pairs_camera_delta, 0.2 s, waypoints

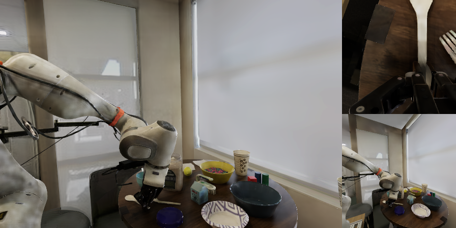R -96 353 654, -24 92 30, 68 -7 73, 11. Camera 413, -2 -100 -7

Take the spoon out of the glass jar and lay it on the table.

position x=-2 y=+0 z=+0 rotation rx=-0.3 ry=-0.1 rz=-0.2 grip=-11
